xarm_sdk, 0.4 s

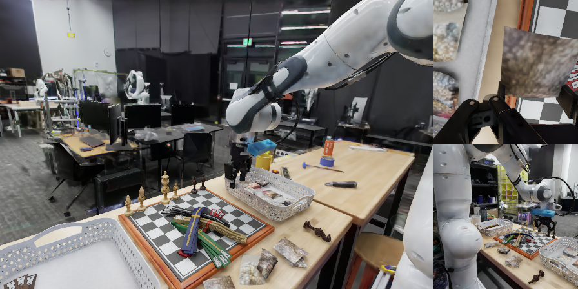R 520 -62 116, -2 -1 -100, -11 99 -1, 57. Camera 58 498 443, 70 -67 -24, -68 -73 6
arm.set_servo_cartesian([520.4, -62.5, 115.6, -179.5, -1.1, -173.5])
arm.set_gripper_position(578)

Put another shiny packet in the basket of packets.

arm.set_servo_cartesian([517.9, -188.9, 100.8, -180.1, 0.1, -186.3])
arm.set_gripper_position(171)
